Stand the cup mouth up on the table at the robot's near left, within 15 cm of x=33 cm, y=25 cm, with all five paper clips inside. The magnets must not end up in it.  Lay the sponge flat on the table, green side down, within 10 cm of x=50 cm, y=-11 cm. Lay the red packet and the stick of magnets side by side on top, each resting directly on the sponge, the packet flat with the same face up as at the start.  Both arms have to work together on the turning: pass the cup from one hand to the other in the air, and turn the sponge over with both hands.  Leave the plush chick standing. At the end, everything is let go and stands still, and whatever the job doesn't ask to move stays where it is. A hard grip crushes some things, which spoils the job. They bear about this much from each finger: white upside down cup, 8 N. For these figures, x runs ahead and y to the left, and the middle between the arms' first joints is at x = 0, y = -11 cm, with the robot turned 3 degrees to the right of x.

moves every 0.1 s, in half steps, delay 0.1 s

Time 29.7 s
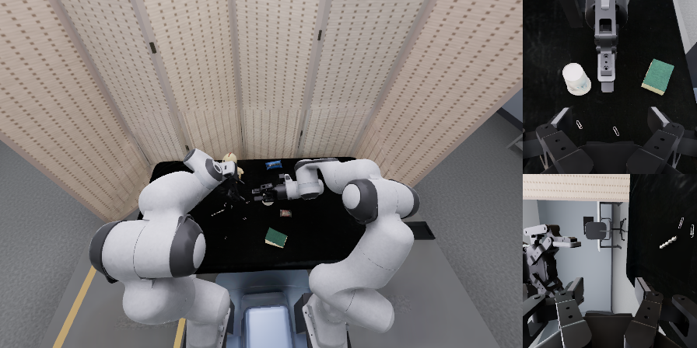C551 R495728395401515494515599501059e587629326 L483720394558582503505500400085e445611287

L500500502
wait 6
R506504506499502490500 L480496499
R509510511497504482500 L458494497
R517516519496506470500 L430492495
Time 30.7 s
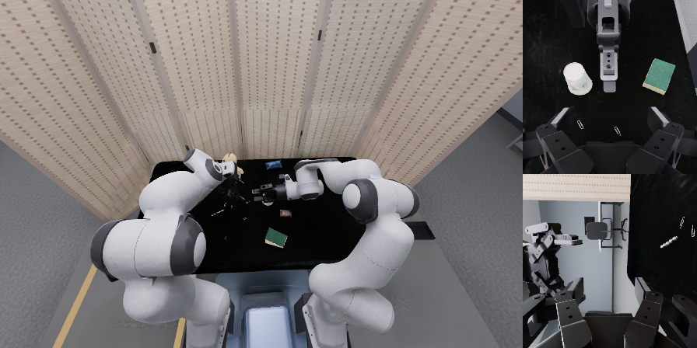C551 R495728395401514494514599501059e586629326 L482720394558582504505501400085e445611287

R518520523493508459500 L409490489
R516518521493508459500 L409488483
R515518517493506455500 L405484481
R517520517491506453500 L407482479496504502500
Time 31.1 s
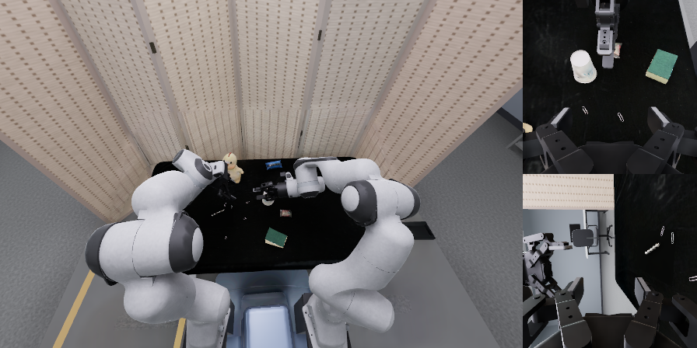C551 R497731399404527499527596498059e584627324 L471720396558581506507502400085e443611287

R521520516491506455500 L413482477496504502500
R525522520492508449500 L440484477496504502500
R530526526490508445500 L466486477496506502500
R534526533490510441500 L488490479496506502500
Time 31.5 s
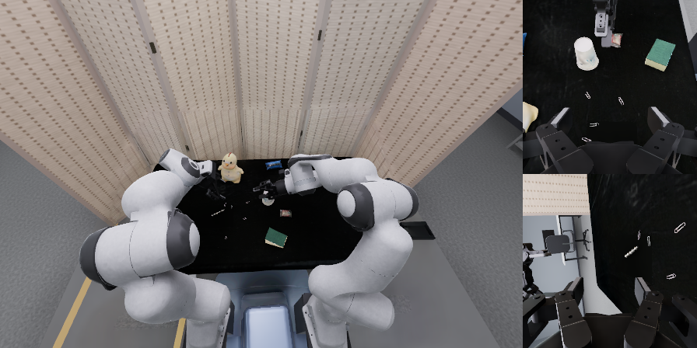C551 R499734402411545501545589494059e579624320 L459719395558581506508502400085e442611287

R531524538491512439500 L496490480496506502500
R531520544493514439500 L496492480496506502500
R529518546494514441500 L496492480496506502500
R528518548494516441500 L495492484
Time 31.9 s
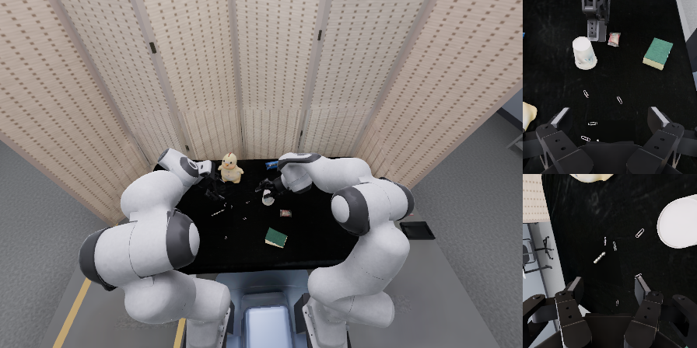C551 R503739405427568501567573487059e574622318 L459718394558581504506501400085e442611287

R530518548494516443500 L495494490
R528518550496518444511 L496496494
R528518552496518444511
R524518552498518444509
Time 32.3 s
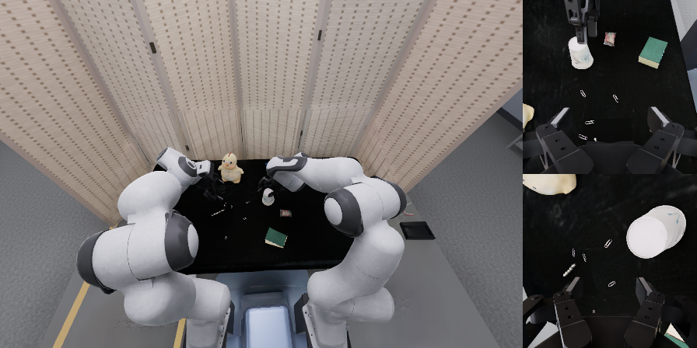C551 R508744409449586500584551481066e569622318 L458717393558582503505500400085e441611286

R522520554498518446500 L504502498
R518522555500516450500 L504502500
R512524551499516456500
R511522547499514462500
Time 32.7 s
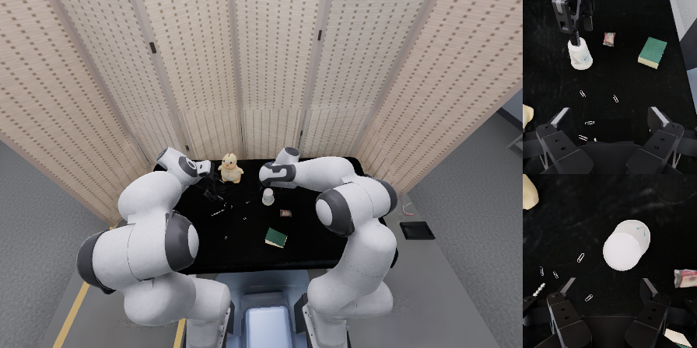C551 R512747413473596501593526475070e565623320 L458717393558582503504500400085e442611286

R507514541498510474500
R505510538500510478500
R505508536500508478500
R505508536500508474500
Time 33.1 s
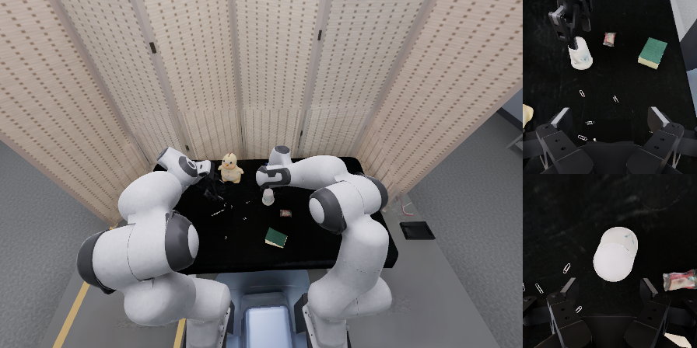C551 R514750415486599499595513471070e561626323 L458717393558582503505500400085e442611286

R503510534502508474500
R501508534502510474500
R500504532503508480500
R498500530503506486500
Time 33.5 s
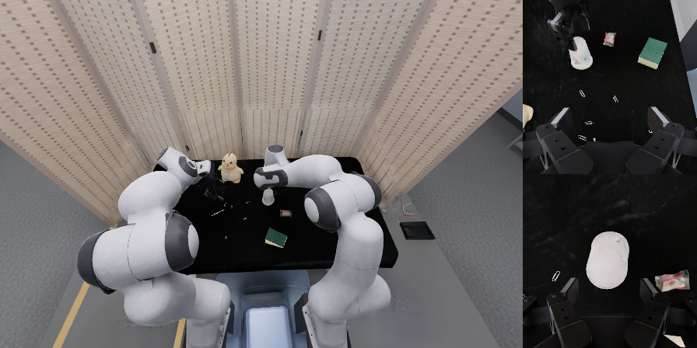C551 R515753416496600497595503469070e559628325 L458717393558582503505500400085e442611286

R498496528505504490500
R500494528505504492500
R500492526505504492500
R500492524504504494500
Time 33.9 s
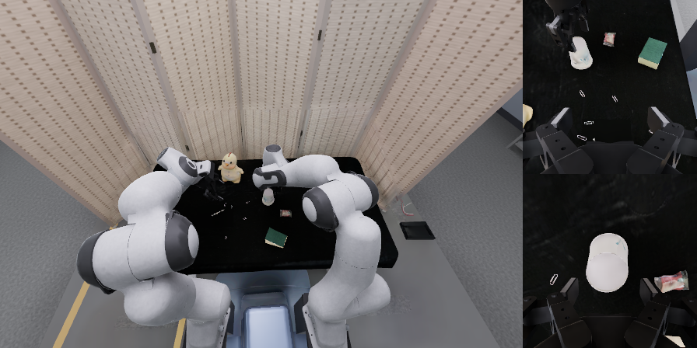C551 R515753417498600497595501468070e558629326 L458717393558582503505500400085e442611286

R497494520504504494500
R497496514
R498500506
hold
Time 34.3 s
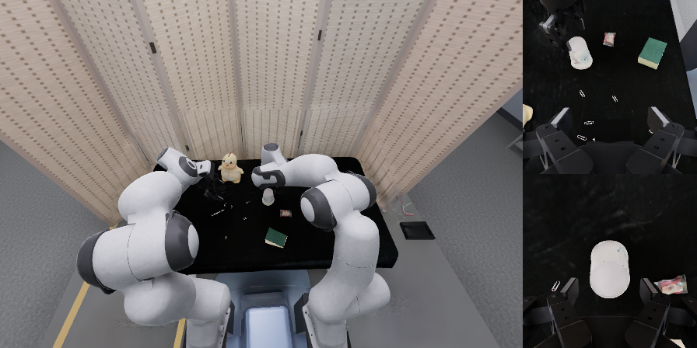C551 R515752420501600499594499466070e557629326 L458717393558582503505500400085e442611286

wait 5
R500504500
R500510500
R500514500
R500518502
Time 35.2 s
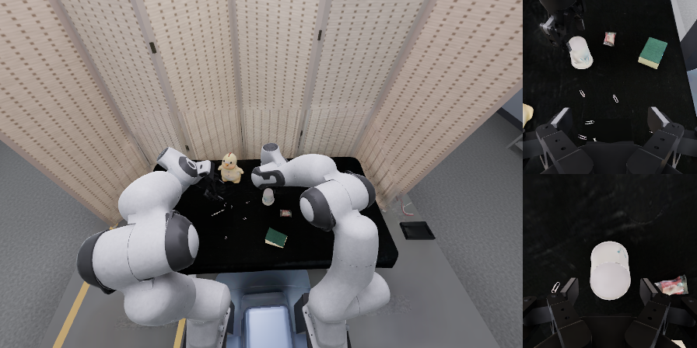C551 R515753420501600499594498466070e556630327 L458717393558582503505500400085e442611286

R500522504
R500520506
R497522508
R497522510
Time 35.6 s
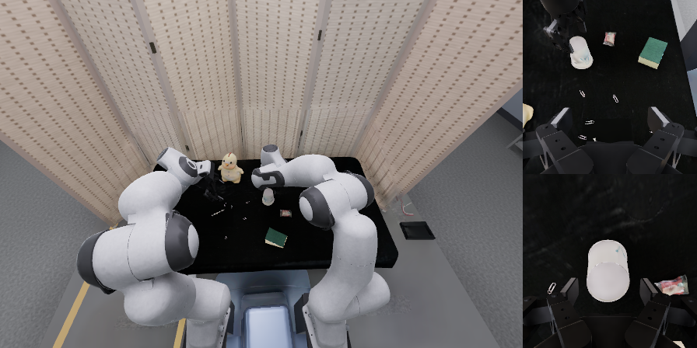C551 R515755419502600497594497466070e556631328 L458717393558582503505500400085e442611286

R495520510
R495522510
R495522512
R495520512
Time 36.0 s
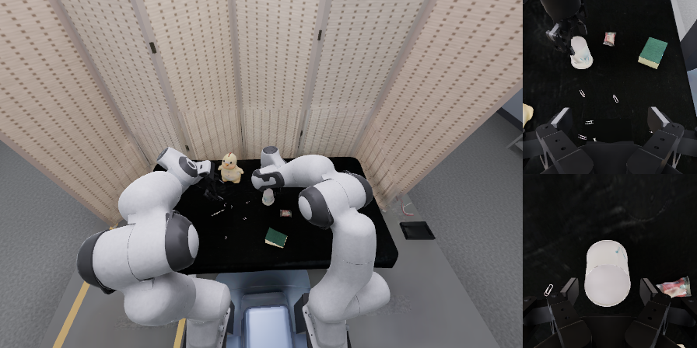C551 R515758419502600497594497466070e556632329 L458717393558582503505500400085e442611286

R495522512506500502489
R495522510506500502489
R495522510504500502491
R495522508
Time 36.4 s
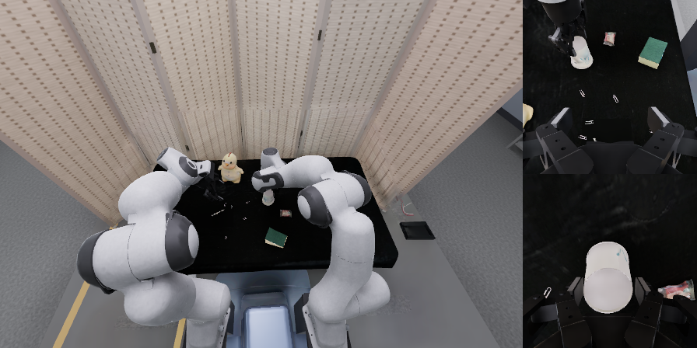C551 R515761420502600497594497467059e556633330 L458717393558582503505500400085e442611286

R495522510
R495518510
R495518512506500502500
R495518510506500502500
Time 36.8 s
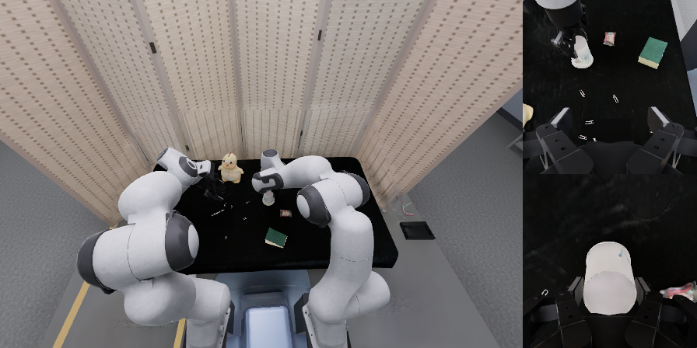C551 R515763419502600497594497467059e555634331 L458717393558582503505500400085e442611286

R495520510506500502500
R495522510
R495526508
R495532508
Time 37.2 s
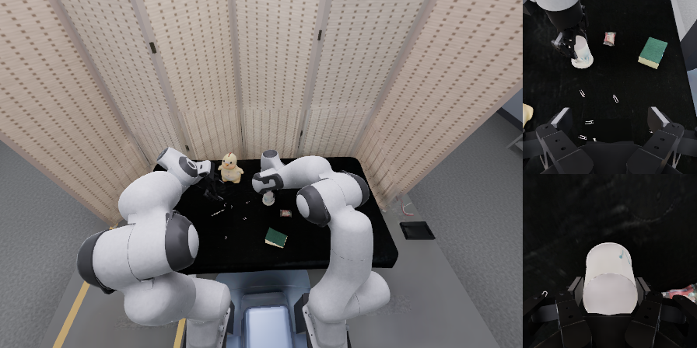C551 R515764420502600497594497467059e555634332 L458717393558582503505500400085e442611286

R500500500500500500500
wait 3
R498472498500500504500
R496446496501498508500
R487426485504494524500
R480412472505492540500
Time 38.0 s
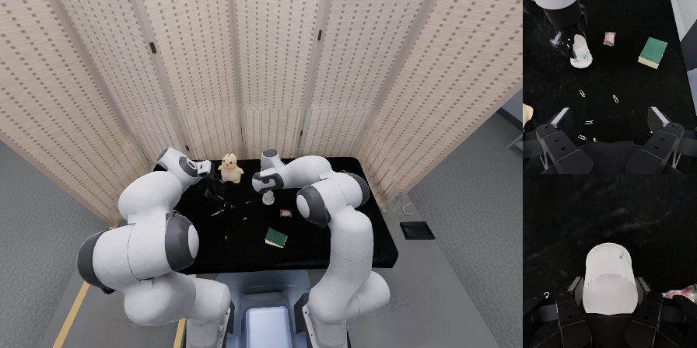C551 R515762420501600498594498467059e556634331 L458717393558582503505500400085e442611286

R479418458506488551500
R483430453510486555500
R488446449512486555500
R488458449514486555500
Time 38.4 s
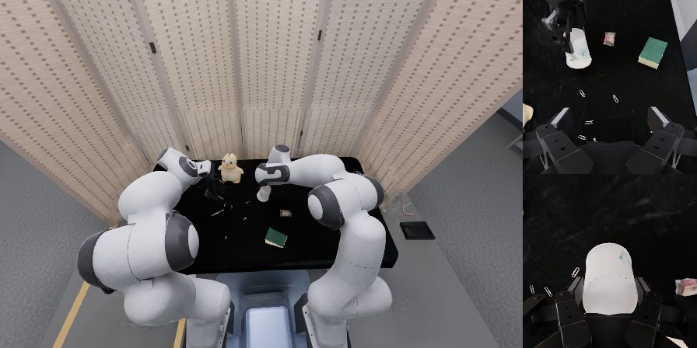C551 R510751418477597498593522471059e563628326 L458717393558582503505500400085e442611286

R488462449514488553500
R488464451516488551500
R487464455516488551500
R489464457516488551500
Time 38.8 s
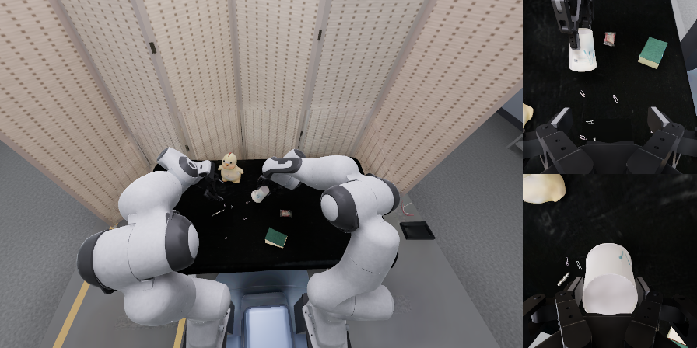C551 R506745412449586499584550478059e570625322 L458717393558582503505500400085e442611286

R489464455516488551500
R487464455514488551500
R487464455514488551500 L520494501
R485464455514490551500 L540488503
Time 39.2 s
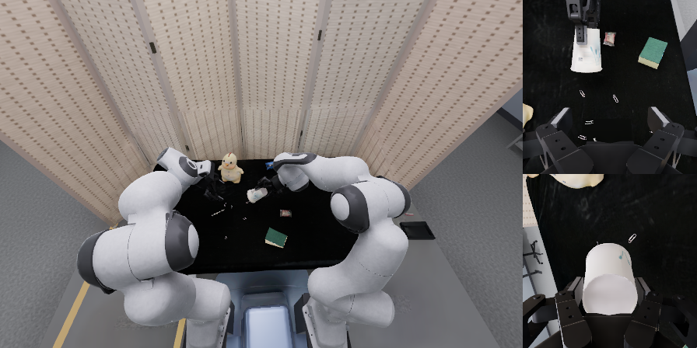C551 R502740407427569500568572485059e576624320 L458717393557582503505500400085e442611286

R483466457514490551500 L566480503
R481468458514490553500 L586474504
R486480471511494539500 L568474503
R488484475509496537500 L564482501
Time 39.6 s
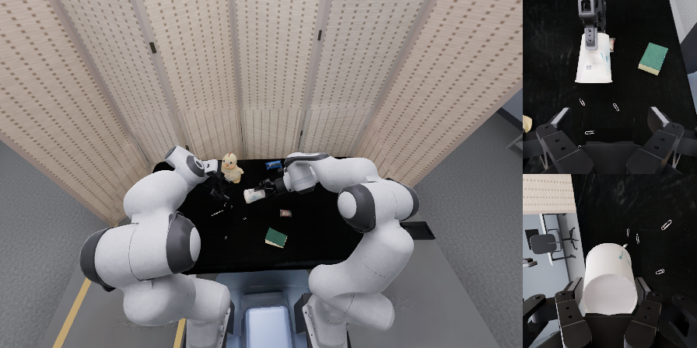C551 R500734401412548497548587492059e580624320 L467716394557582502503500400085e443611286

R486484479509496535500 L556488500500494500500
R486482477509496535500 L554492500500494500500
R489488483508500527500 L540494497500494498500
R493490487508500525500 L533504494
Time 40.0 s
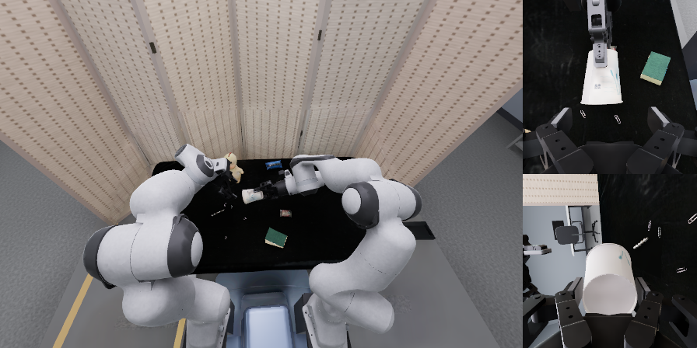C551 R498731398406534495534594496059e584626322 L475715395557582502503501400085e444611286

R493492487508500523500 L525512494498494498500
R493490487506500521500 L521516494
R493492491507502519500 L520516496
R494490494507504519500 L520516498
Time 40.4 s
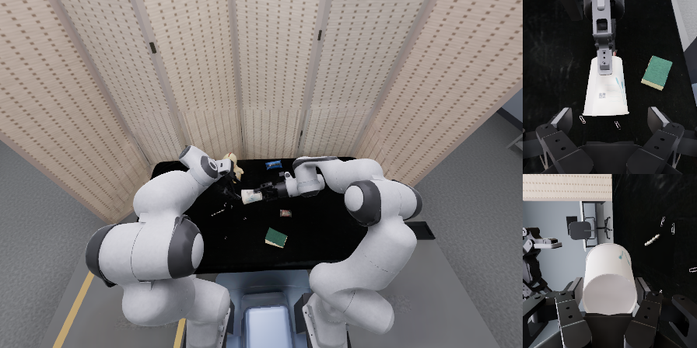C551 R497730396404525493526597498059e587628324 L479717394557582503504501400085e445611286

R494490496507504517500 L520516499
R494490496507504517500 L518514499
R494492494507504517500 L518514499
R496494496505504514500 L514510497
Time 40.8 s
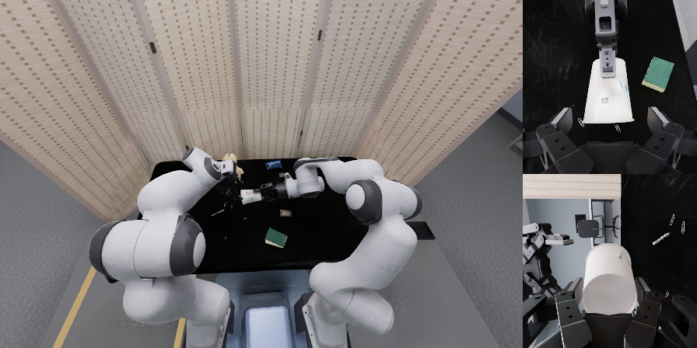C551 R496729395402520492520598499059e588629325 L481719395557582503504501400085e445611287

R498496498505504510500 L510506497
R500496502503504508500 L506504496
R500496502506506506500 L504500498
R500496504506506504500
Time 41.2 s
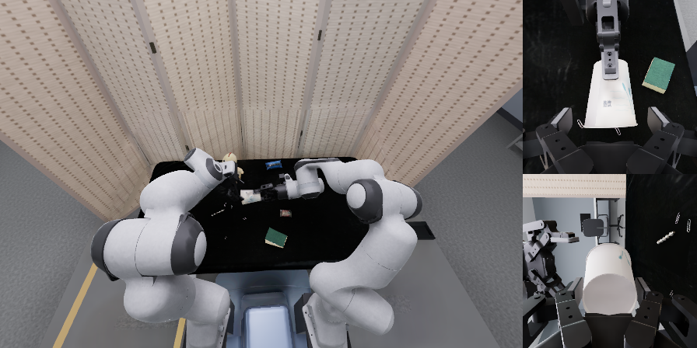C551 R496729394402517491517599499059e590630326 L483720395557582503504500400085e446611288

R500496504506506504500
R500498500504504504500
hold
R500506496
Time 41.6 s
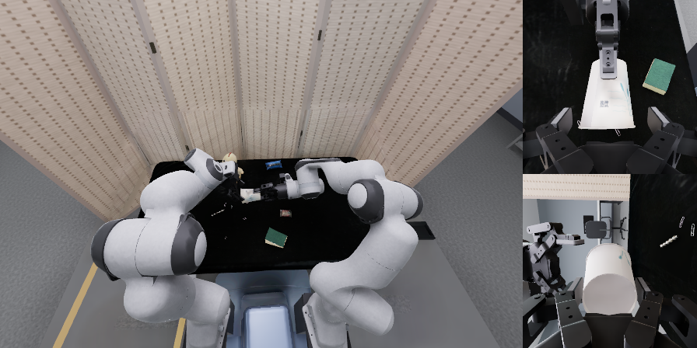C551 R495727395401515493514599501059e590630326 L483720394557582503505500400085e446611288

R500504498
R500504498
hold
hold
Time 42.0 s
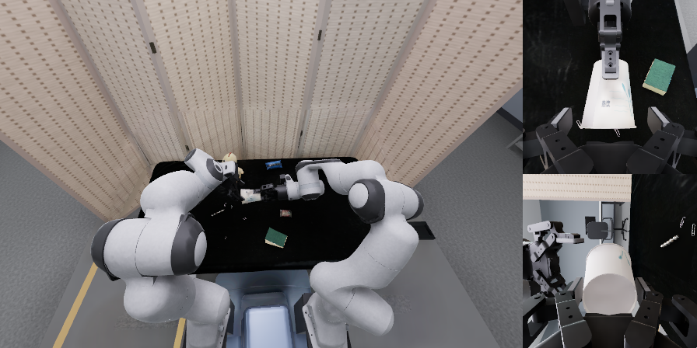C551 R496728395401514494514599501059e591631326 L483720394557582503506500400085e446611288

hold
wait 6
L516508499
L532518502
L548526504
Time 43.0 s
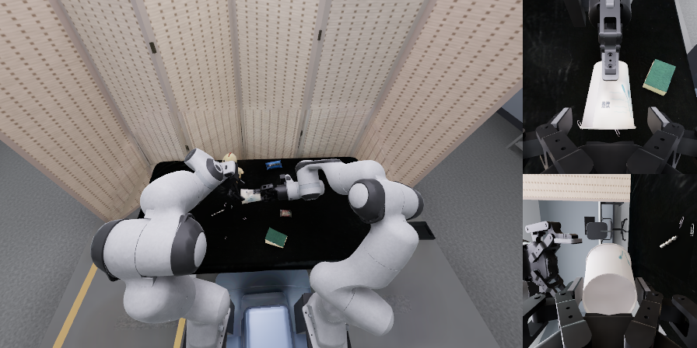C551 R496728395401514494514599501059e591631326 L484720394558582504506500400085e446611288

L556534508
L553542510
L549546512
L539550513
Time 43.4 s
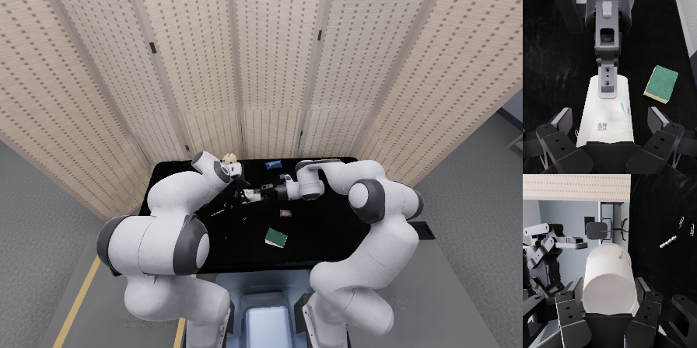C551 R496728395401514494514599501059e591631326 L491723394558581504506501400085e447612289

L535550513
L523538512
L515528513
L509518513
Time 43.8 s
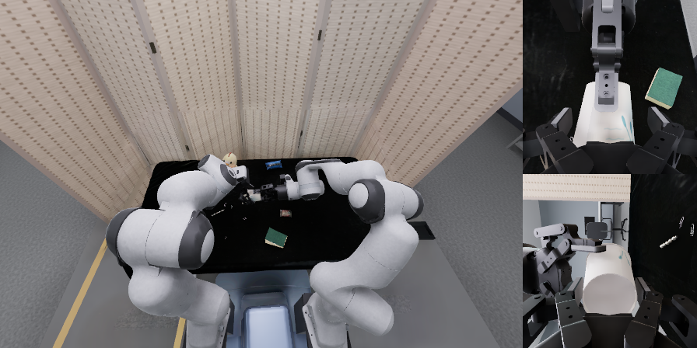C551 R496728395401514494514599501059e591631326 L495728394557582504507499400085e449612293

L507512513
L507510513
L507510513
L507510513502504500481
L505508512502504500481
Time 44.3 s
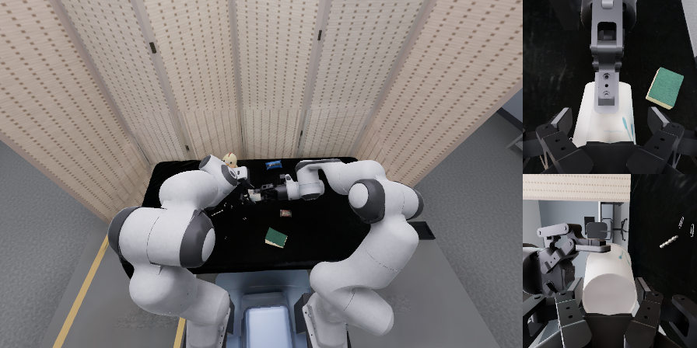C551 R496728395401514494514599501059e591631326 L496729394557582504507499400084e450612294

L501504510502502500483
L498502506500502500492
R506500500 L496498502
R514498501 L498496500
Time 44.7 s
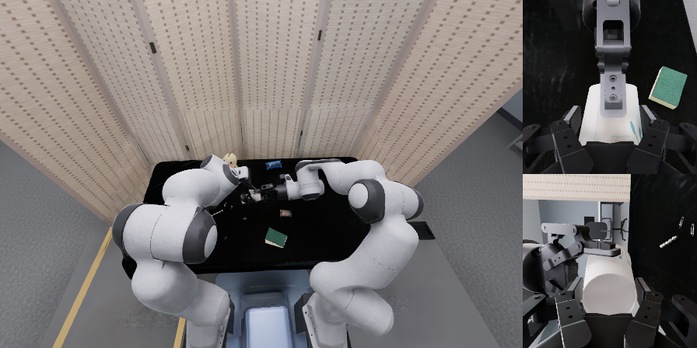C551 R495728395401514494514599501059e591630326 L496730396557582503506500400066e450613296

R520498501 L498496498
R528496502 L500496496
R532496500 L500498496
R534496499 L500498494
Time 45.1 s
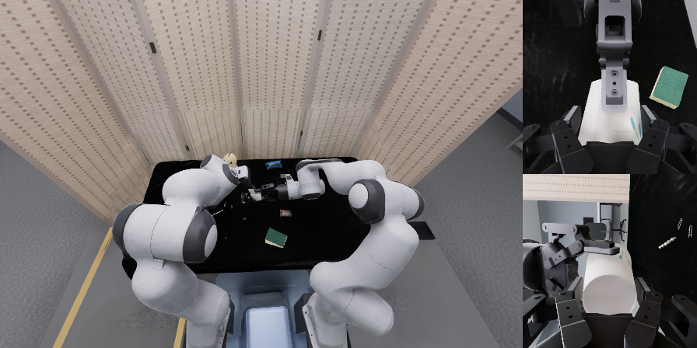C551 R497728395401515495515599502059e591630326 L496730396557582504506500400066e450613296

R534494497 L500498494
R535492495 L500498494
R529492494 L500498494
R529492492 L498498496
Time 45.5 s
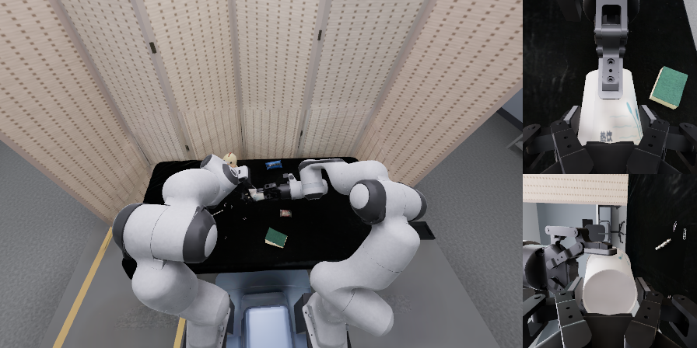C551 R500728396401516496516599502059e591629325 L496730396557582503506500400066e450613296

R531492494 L496500496
R531492494 L494500498
R534492497 L494500498
R533490494 L496500498
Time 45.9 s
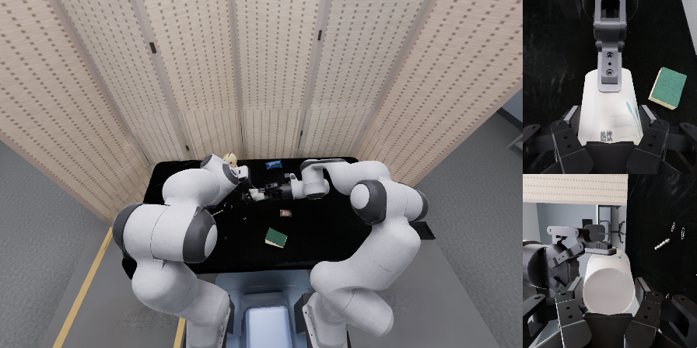C551 R502728396401516496516599502059e592629324 L496730396558582503505500400066e450613296

R529492492
R521492492498496504500
R515494489498496502500
R513494489498496502500
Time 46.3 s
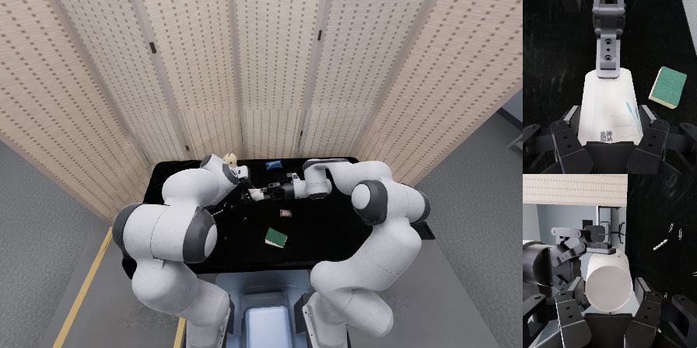C551 R504727397401516496516599502059e592629323 L496730396557582503505500400066e450613296

R511494489498494504500
R511494491498496504500
R511496493
R508498497
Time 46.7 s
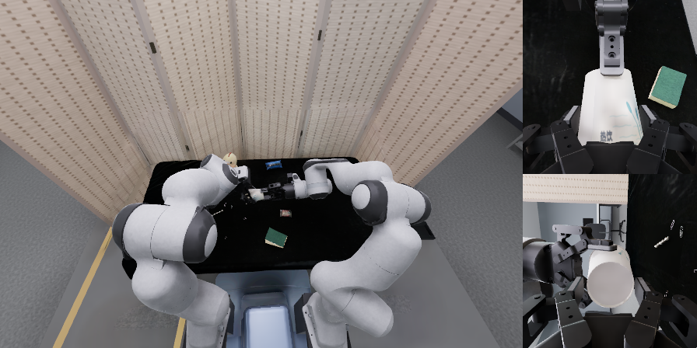C551 R505727396401515495515599501059e592629323 L496730396557582503505500400066e450613296

R504498498
hold
hold
hold
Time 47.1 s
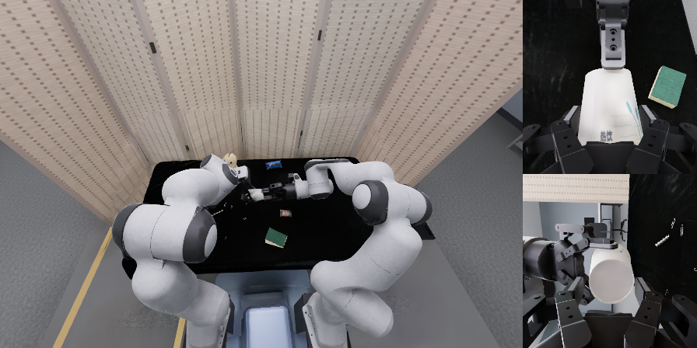C551 R506727395401514494514599501059e593629323 L496730396557582503505500400066e450613296

R498500502500498500526
R498500502500498500526
R524496504500500500523
R550494508500500500515
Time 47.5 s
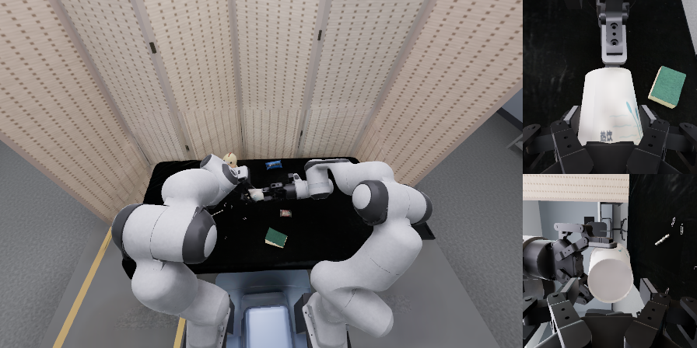C551 R506727395401514494514599501074e593628323 L496730396557582503505500400066e450613296

R578492508503498488506
R595492511508494479500
R581490510508494477500
R568490509510492469500 L486506495499498510500
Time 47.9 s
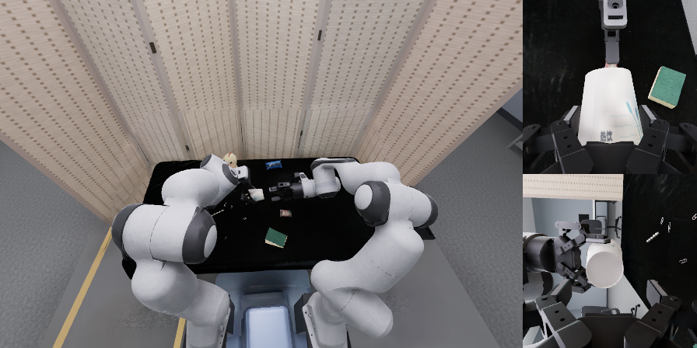C551 R517727395402520492520598503085e593627320 L496730396557582503505500400066e450613296

R556494504513490461500 L473512490499500518500
R550498502515486455500 L451522484500498530500
R550502504518486449500 L437528481501498540500
R552504508518488447500 L427532479503498546500
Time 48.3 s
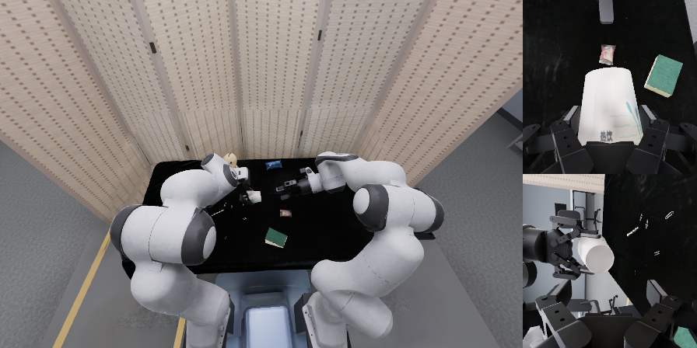C551 R526726395408537487536593510085e590622315 L491732393549587500504498400066e450613295

R549506510518488447500 L424532476502498548500
R549508510518488447500 L424534476502498550500
R549508510520488447500 L422534476502498550500
R549508512520488447500 L423534478504498548500
